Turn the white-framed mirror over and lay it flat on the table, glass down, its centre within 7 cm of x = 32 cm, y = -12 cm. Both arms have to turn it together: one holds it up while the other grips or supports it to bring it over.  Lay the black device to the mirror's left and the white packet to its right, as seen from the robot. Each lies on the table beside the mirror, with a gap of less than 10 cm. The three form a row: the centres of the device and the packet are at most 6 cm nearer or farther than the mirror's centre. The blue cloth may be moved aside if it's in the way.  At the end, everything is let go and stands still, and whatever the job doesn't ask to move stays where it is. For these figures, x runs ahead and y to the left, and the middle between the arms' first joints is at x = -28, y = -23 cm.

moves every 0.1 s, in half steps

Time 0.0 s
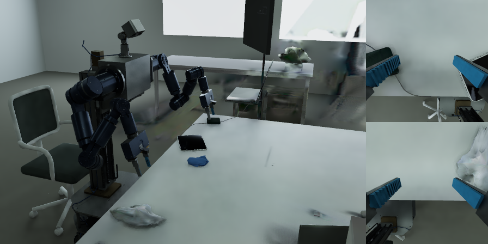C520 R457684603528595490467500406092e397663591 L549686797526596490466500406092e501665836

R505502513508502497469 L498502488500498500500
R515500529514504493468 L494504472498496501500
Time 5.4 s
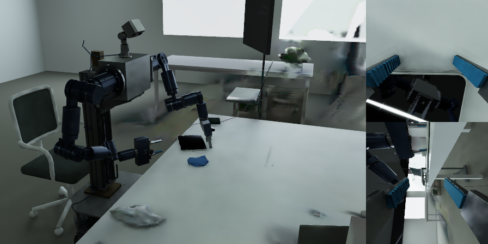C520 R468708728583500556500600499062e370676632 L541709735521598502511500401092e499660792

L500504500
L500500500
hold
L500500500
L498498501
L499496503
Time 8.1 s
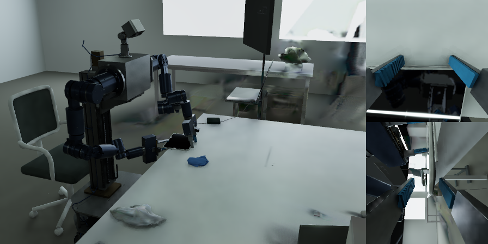C520 R478708735583500556500600500035e379677640 L518707731521598495473500404075e487667792

R500500500500500500460 L525456521489514500494
R500500500500500500474 L537444538483526500500
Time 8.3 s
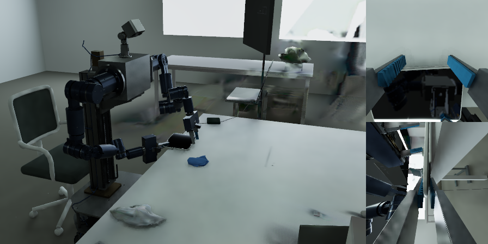C520 R478708735583500556500600500008e379677640 L521701734520597488466495406072e490667796

R499492498500500500492 L549444565476538498500e529514585
R498484494500500500495 L556444584467550497500e530516623
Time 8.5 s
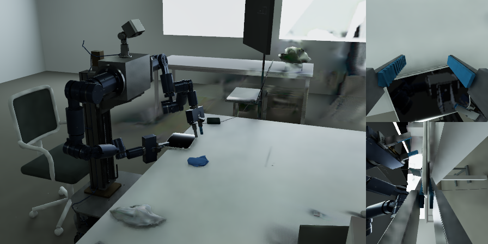C520 R479707735583500556500600500006e378677639 L527694741517595474450486415072e493668806

R498466490501498502495 L556446595463554498500
R498450484501498502495 L554448595461556497500
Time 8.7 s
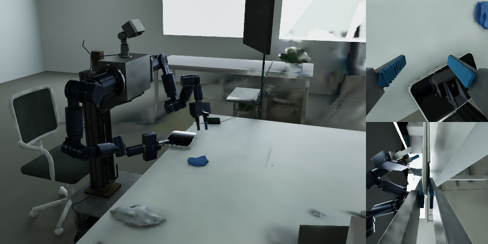C520 R479702734582500557500600500006e375677638 L533689751510590457432475431072e496669822

R506442470508492510495e447492488 L545452584461554493500
R515442460515484518495e450490491 L534456569462552490500
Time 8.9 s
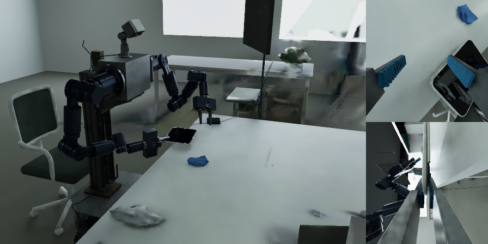C520 R480695730580502560495600504006e370676636 L537683760502582443418469452072e497667835

R523444451520474527495 L511462541459552481500
R538440439524470532495 L494468517456548473500
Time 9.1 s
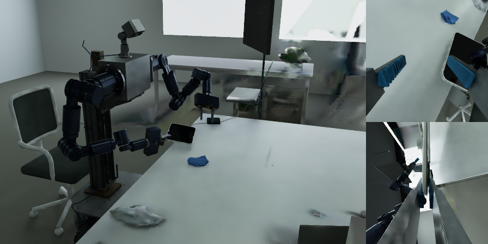C520 R481692726574505567485599509006e367675635 L538680763498575434409470470072e496666842

R541440436524468532495 L478476499457548471500
R542440434524466532495 L471476489454548468500
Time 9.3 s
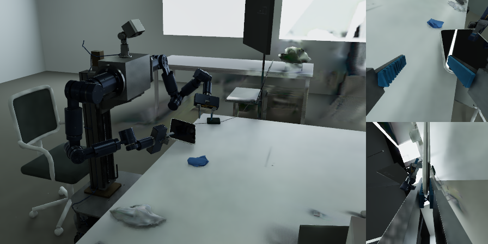C520 R487683717563507578467593518006e375676628 L535677763490560421402482498072e490668847

R542438434524466532495e602498423 L470478488454544466500
R543438436525468533495e605488436 L472478487455542463500
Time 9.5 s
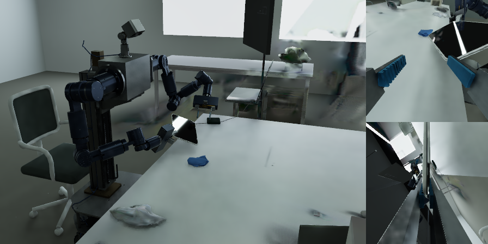C520 R492677710552507585453586522006e387676619 L532675761483548414402498518072e487669847

R538442441524470532495 L472476487453536460500
R535442445522472526495 L470476488450530456500
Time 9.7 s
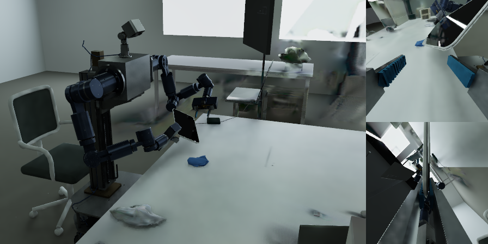C520 R496671704541504591441577523006e397674614 L529672760478535409406519530072e484670846

R526458461515480518495 L470476488449524455500
R516472475510488511495 L470476488447522453500
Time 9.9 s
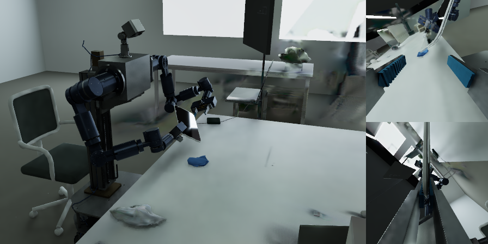C520 R498667699535502593435573523006e404672611 L525669759474520406415543532072e481672843

R508488486505494507495 L470480483453520458500
L473480478457516464500
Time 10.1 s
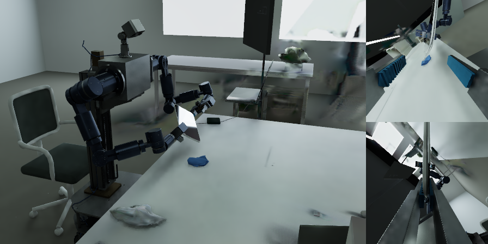C520 R499667699534501594433571523006e405671610 L522668757470508405426561529072e479674839

L476486468472512476500
L477490461484506487500
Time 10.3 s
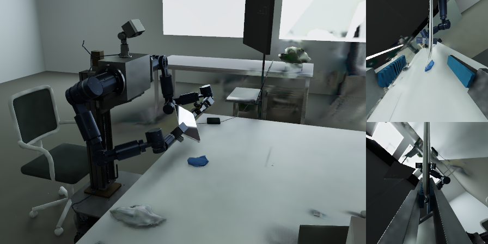C520 R499667698534501594433571523006e406671610 L519666753467502406432568526072e479675835

L479496454491502493500
L481498447
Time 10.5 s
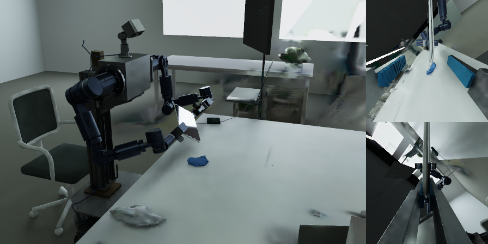C520 R499667698534501594433571523006e406671610 L517666748466500406433571524072e477676832

L482500451
L484500457
